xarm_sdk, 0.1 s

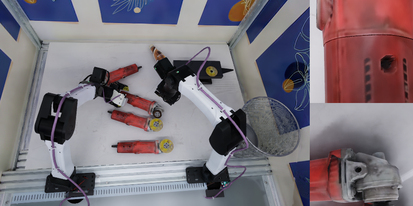R 342 -110 143, 13 7 -99, -64 -76 -14, 39. L 404 79 33, 12 -72 -68, -77 36 -52, 67. Camera -18 23 925, 39 -10 -91, -6 -99 9
right.set_servo_cartesian([341.7, -109.9, 143.2, -172.1, -2.9, -40.4])
right.set_gripper_position(352)
left.set_servo_cartesian([404.2, 78.6, 33.0, -142.6, -31.0, -136.8])
left.set_gripper_position(600)

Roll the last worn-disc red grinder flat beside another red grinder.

right.set_servo_cartesian([341.6, -109.9, 143.2, -172.1, -2.9, -40.4])
right.set_gripper_position(356)
left.set_servo_cartesian([404.0, 78.3, 33.3, -142.5, -31.1, -136.9])
left.set_gripper_position(595)
